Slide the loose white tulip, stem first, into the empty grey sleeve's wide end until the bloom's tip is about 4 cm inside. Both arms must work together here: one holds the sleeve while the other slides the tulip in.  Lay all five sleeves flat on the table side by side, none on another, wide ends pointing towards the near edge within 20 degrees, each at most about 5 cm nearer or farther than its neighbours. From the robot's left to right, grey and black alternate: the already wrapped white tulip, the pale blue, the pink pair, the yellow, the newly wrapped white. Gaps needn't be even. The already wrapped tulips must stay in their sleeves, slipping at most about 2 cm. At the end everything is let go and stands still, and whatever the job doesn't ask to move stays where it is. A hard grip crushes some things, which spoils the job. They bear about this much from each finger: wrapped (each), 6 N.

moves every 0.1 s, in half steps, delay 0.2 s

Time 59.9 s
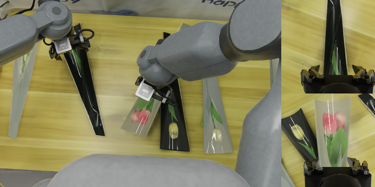C577 R508761309503600504408502539074e554607298 L444764347499600506406501466089e382655289

R466522481500470500500e499542516 Le502502502
R489512491500492498500e535544513 Le502502502
R494502500e545534506 Le502502502
R477522492500482502500
R479522492498480502500e507540509 Le502500502
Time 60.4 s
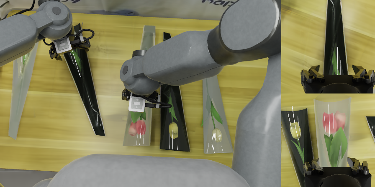C577 R501764304503600504401502515074e553614301 L444764347500600506406502467089e382655289

R489548491498492500500e513566515
R496538502e527560510 Le502500502
R500558494
R496554500
R502552498e522570504
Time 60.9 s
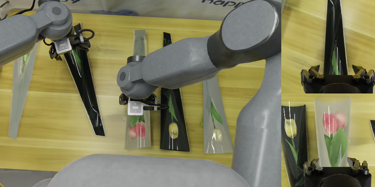C577 R499772303502600504400502506074e556625303 L444764347500600506406501467089e382655289

R500534500e534562499
R500526496
R500512500
R500504504e512514499
R500502504e512510497
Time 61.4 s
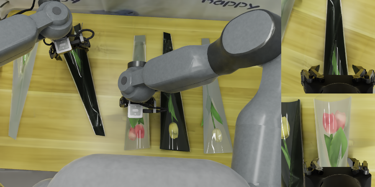C577 R498781302502600504400502506074e560637304 L444764347499600506406501467089e382655289

hold
hold
hold
hold
R502500502500500500515
R502500502500500500515
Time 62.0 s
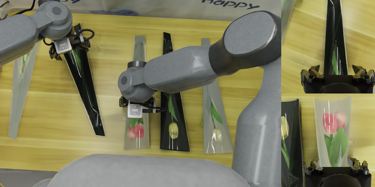C577 R498781303502600504400501506074e561638304 L444764347500600506406502467089e382655289

R502500500500500500511
hold
hold
hold
hold
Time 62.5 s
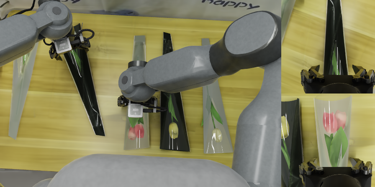C577 R498781303502600504400501507088e562638303 L444764347500600506406502467089e382655289

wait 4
R500478500 L502516498
R500458500 L502530494498498502500
R500422504e543466489 L499556490
R502400504e557454481 L497572492
R528396504 L493570493
R560400501 L494558496
R590412501 L494540502e508530497
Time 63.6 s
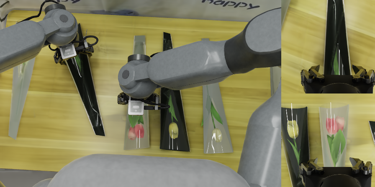C577 R501763302502600503400502506088e572629299 L445777346499600505406501467089e385660290

R600424502 L494530500e506526496
R602432502 L496516498
R596436500 L500506500
R574448502 L500500502500500500488
R554460502 L498500500500500500488
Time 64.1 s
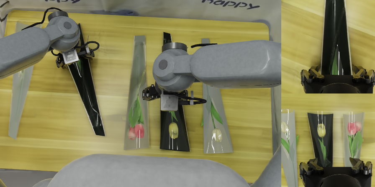C577 R524745301502600503400502505088e592615286 L445783346499600505406500466089e387665290

R528478502 L498502500500500500491
R510492503
hold
hold
hold
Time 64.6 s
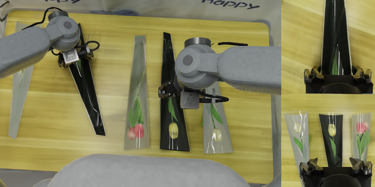C577 R531740301501600504400501507088e601611278 L445783346499600505406501466078e386664290

L498480498
L498460498
L502428504
L504408506
L504418506
L504436504e485484491
L504468500e492496495
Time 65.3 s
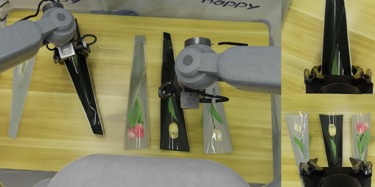C577 R531740301502600504400501506088e601610278 L444769346498600505406500465078e383659289

L506488502
hold
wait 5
Le505472512
Le512446523
L496498504e516434527
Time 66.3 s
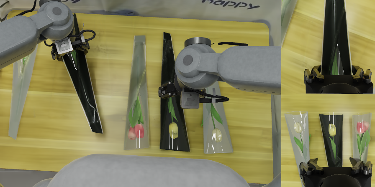C577 R531740301502600504400501506088e601610278 L445763346499600505406501466078e381656288

L494500502e522430526
L496498504e528424528
L493496507e532418530
L489496507e538416529
L486496505e540422525
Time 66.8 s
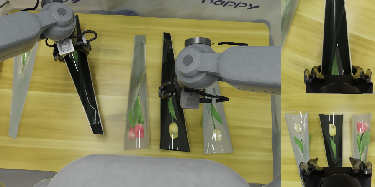C577 R531740301502600504400501506088e601610278 L446764345499600504406501467078e385644294

L489496507
L488496505
L492498503
L496498502
hold
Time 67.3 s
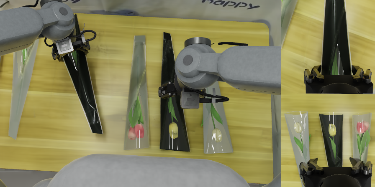C577 R531740301502600504400501506088e601610278 L445763346499600505406500466078e390635297

hold
hold
L504500496500486500500
L507500489500474500500
L512500479500462500500
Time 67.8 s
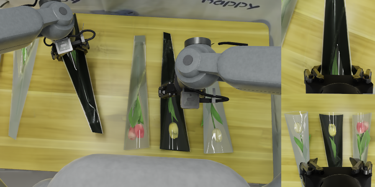C577 R531740301502600504400501506088e601610278 L444763346498600505407500464078e391633297

L516502473500452498500
L516502469498446498500
L516502469498444500500
L516502469500444500500
L515502467500444498500
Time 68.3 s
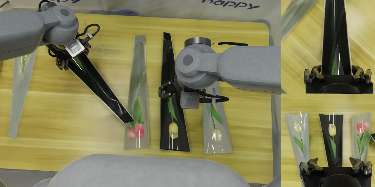C577 R531740301502600504400501506088e601610278 L447763341497600504429501429078e390635297

L515502467498446498500
L518502469498444500500
L518502470500444500500
L518502469500444498500
L518502469500444498500e578382542
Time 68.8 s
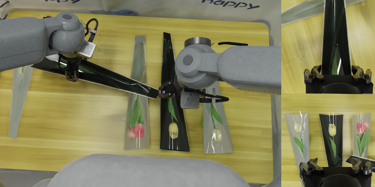C577 R531740301502600504400501506088e601610278 L450763333495600502475501403078e389638296

L502496480502440506500e604366544
L492496479503434508500e589396529
L494498474503430508500e566428517
L500498474502432506500e539460509
L508500471500436502500
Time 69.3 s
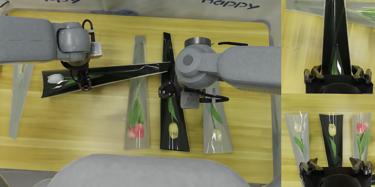C577 R531740301502600504400501506088e601610278 L454763325496600499523499403078e401623301

L514500473502444500500
L516502471500444500500e512490503
L520502468500444498500e533476507
L512498479502446502500
L512500475502444502500
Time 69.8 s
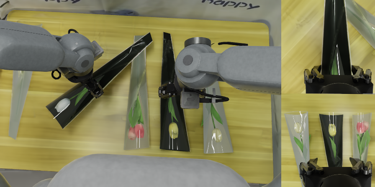C577 R531740301502600504400501506088e601610278 L457763316496600496573500431078e404620302

L518500474502444500500
L516502471500444498500e488512499
L514502473502442498500
L512528477502450500500
L512554477500456500500e472586504
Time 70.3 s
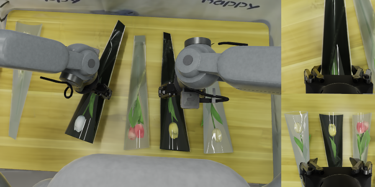C577 R531740301502600504400501506088e601610278 L461763309498600495597501477078e405620303

L505572488500474502500e472602502
L504576496500490500500
L500560504
L496544504e483560491
L496530504e471556484
